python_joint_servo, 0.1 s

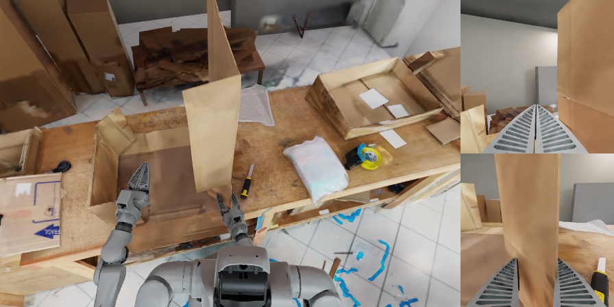R joints -91 1 -30 -125 -20 -10 -3, 438 66 101, 92 34 -21, 35 -94 0, 60. L joints 119 20 -59 -156 -59 7 -7, 412 379 405, 99 -10 3, -10 -99 -2, 0. Camera -106 42 1309, 55 0 -84, 3 -100 2
right.servo_j([-1.594, 0.023, -0.526, -2.180, -0.345, -0.176, -0.058])
right.gripper.move(0.060)
left.servo_j([2.081, 0.345, -1.027, -2.723, -1.036, 0.120, -0.130])
left.gripper.move(0.000)

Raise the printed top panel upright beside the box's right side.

left.servo_j([2.104, 0.221, -0.874, -2.650, -0.845, 0.100, -0.221])
